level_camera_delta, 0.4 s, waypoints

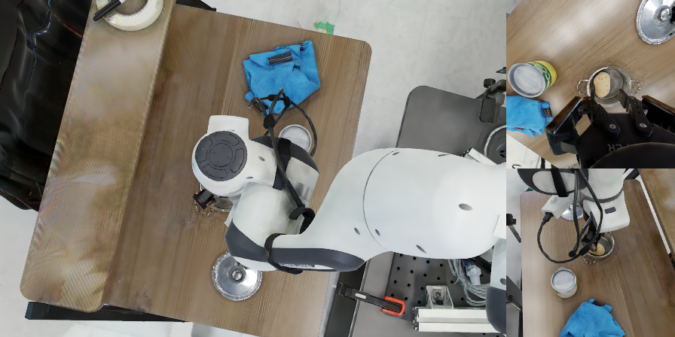R -46 1115 119, 0 100 0, -73 0 -68, 46. Camera 1175, 0 99 13, 100 0 0

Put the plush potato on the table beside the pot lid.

R495532496500500500499
